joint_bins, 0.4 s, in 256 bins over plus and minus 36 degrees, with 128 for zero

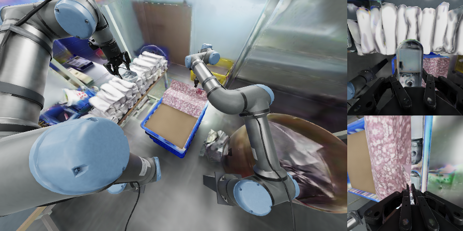R joints -70 -151 -31 -102 104 -48, 774 -98 90, -30 14 -94, 86 -39 -34, 9. L joints -70 -93 -75 -102 90 -46, 522 351 408, 0 0 -100, 91 -42 0, 67. Camera 66 -1 761, 49 11 -87, 10 -99 -7

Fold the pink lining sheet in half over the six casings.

127 121 135 127 128 127 0 128 128 128 128 128 128 156
